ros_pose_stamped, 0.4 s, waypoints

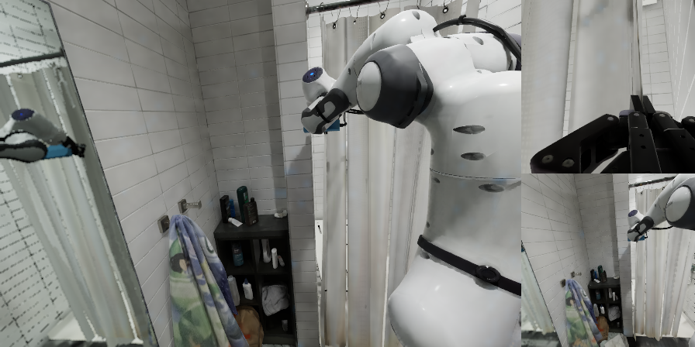R 725 -190 661, 62 -49 -62, 63 78 2, 1. Camera -165 320 757, 95 -19 -26, -23 -97 -11
pose: {position: {x: 0.7248, y: -0.1896, z: 0.6605}, orientation: {x: 0.302, y: 0.847, z: -0.139, w: 0.415}}
gripper: {position: 0.0010}

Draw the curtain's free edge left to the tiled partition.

pose: {position: {x: 0.7371, y: -0.1725, z: 0.6616}, orientation: {x: 0.304, y: 0.845, z: -0.146, w: 0.415}}
gripper: {position: 0.0000}
